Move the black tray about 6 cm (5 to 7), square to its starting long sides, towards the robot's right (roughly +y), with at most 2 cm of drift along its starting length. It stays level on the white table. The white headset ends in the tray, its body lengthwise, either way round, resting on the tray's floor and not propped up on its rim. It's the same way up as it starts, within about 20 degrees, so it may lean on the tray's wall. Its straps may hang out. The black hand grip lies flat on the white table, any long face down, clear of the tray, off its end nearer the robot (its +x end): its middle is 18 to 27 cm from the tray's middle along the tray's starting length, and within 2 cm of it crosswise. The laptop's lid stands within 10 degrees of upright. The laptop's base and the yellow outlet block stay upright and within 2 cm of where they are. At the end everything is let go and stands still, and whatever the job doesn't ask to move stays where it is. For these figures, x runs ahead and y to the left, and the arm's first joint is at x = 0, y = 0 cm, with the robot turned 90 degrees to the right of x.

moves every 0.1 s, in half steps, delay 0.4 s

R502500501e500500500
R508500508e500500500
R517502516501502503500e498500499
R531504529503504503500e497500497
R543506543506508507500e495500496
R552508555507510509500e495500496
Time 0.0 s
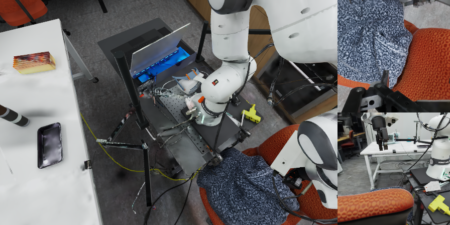C562 R611654273519596520562473574087e546543356

R558508567506512511500e495500496
R562510577505514513500e493500497
R565510587504516515500e491502496
R564512598504516515500e489502495
R563512606504518517500e487502494
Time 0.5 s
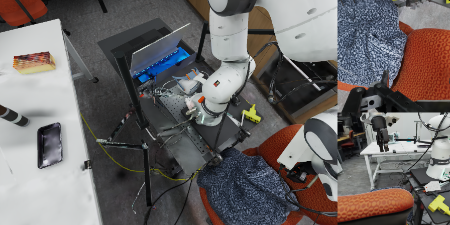C562 R618655278517596522564473572087e545543356

R559512615503518519500e485502495
R554512622500520520500e481502494
R548512630498520519500e479504493
R539512635496522520500e477504492
R531514640494522519500e475504491
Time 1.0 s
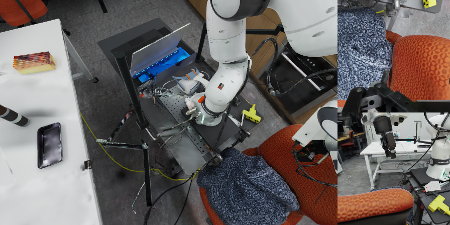C562 R631657296509596526572476565087e545543354

R521512642492522518500e474504491
R509512644488524517500e472506490
R501512642487524516500e470506489
R491512642485524515500e469506486
R481512640483524514500e470506483
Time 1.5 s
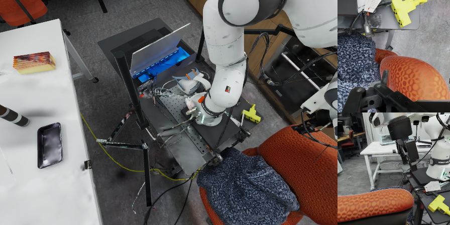C562 R641660322498596527582486556087e545543351

R472512634484524513500e471506481
R464512628482524512500e472506479
R455512622481522509500e473506477
R451510614482522507500e474506475
R445510607481522505500e474506475
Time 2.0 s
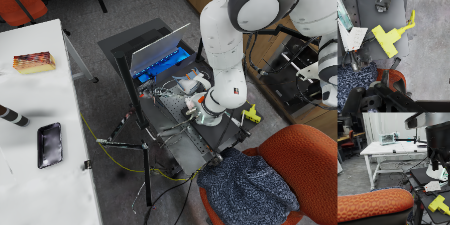C562 R642663351488597522589501546087e544543348

R441510596481522503500e474508474
R440510587482520501500e475508472
R440510577483520499500e477508473
R441508566484518497500e477508473
R442508558486518496500e479508473
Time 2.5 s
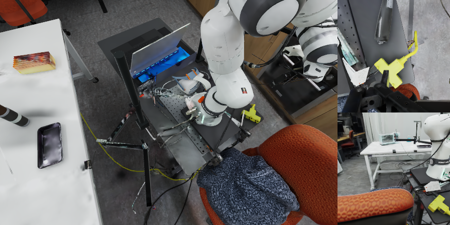C562 R634666376481597514593514534087e544543345

R446506549487516494500e479508473
R452504540489514495500e481508474
R458504532490512493500e483506475
R465502524492510492500e482506477
R473502517494508493500e483506479
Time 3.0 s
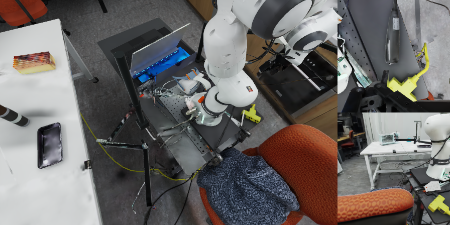C562 R623668392478597506595520522087e544543342

R482500507496508494500e482506481
R489498500496506494500e483506484
R495498496499504493500
R496498494499502493500
R498498495501502494500
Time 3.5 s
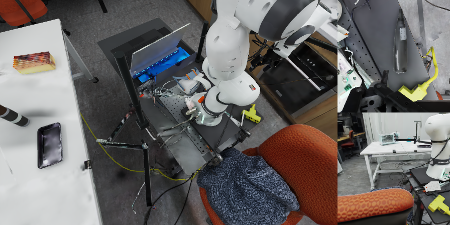C562 R616669398479598502596521516087e544544340

R497498497501502494500
R497498497
R497498497
R497498497
hold
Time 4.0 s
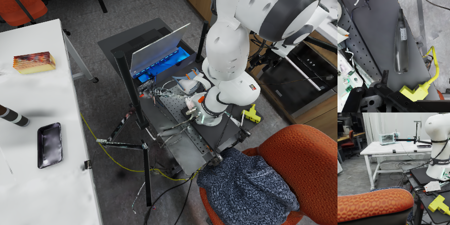C562 R616669399480598501597520515087e543544340

hold
hold
hold
hold
hold
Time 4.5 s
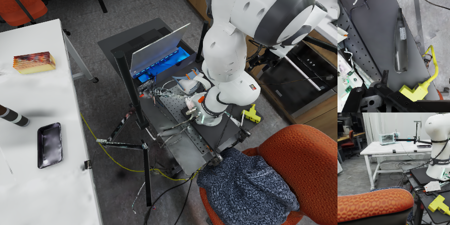C562 R615669398482598501597518514087e541545338

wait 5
R488536508487496501483
R473572512475492502483
R458616517464488502485
R447650516458486501495
R451668503469488502500
R457674488481494503500
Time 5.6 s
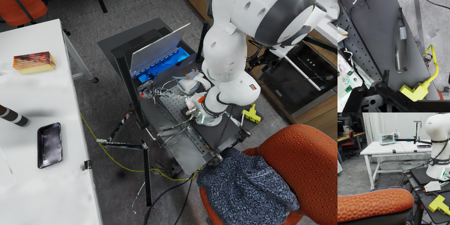C562 R614670398482598499597518515080e543544339

R468654478491498505500
R476632474495500507500
R485600480
R492578483
R497558488
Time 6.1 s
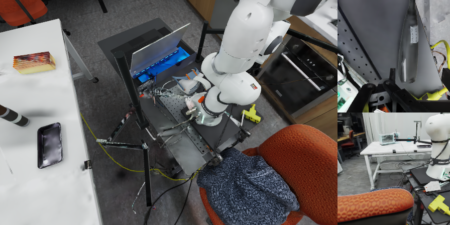C562 R606696399485597481596519518069e561542356

R500544489
R501536492
R503532493
R504524495
R505516498
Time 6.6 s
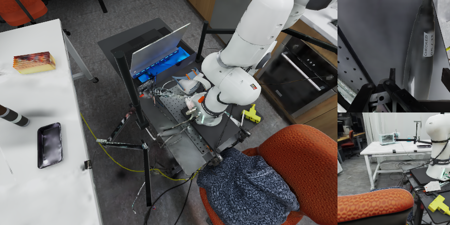C562 R602713395482596479596522519069e578547369

R506508501
R508504501
R508502501501502498460
R506502501500502500460
R504502500500502500460
